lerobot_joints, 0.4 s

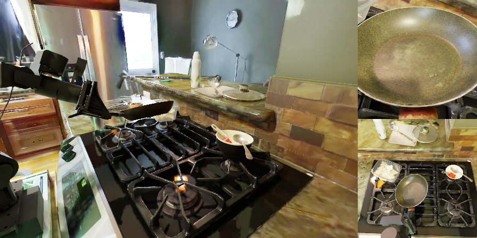R joints 26 53 38 -14 30 -8, 292 40 181, 90 -13 -42, 3 -93 36, 26. Camera 173 -548 381, 53 77 -36, 82 -57 -1
{"j1.pos": 25.5, "j2.pos": 52.8, "j3.pos": 37.7, "j4.pos": -14.2, "j5.pos": 30.2, "j6.pos": -7.5, "grip.pos": 36}

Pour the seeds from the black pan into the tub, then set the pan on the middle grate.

{"j1.pos": 10.5, "j2.pos": 36.6, "j3.pos": 24.6, "j4.pos": -13.5, "j5.pos": 11.2, "j6.pos": -0.2, "grip.pos": 0}
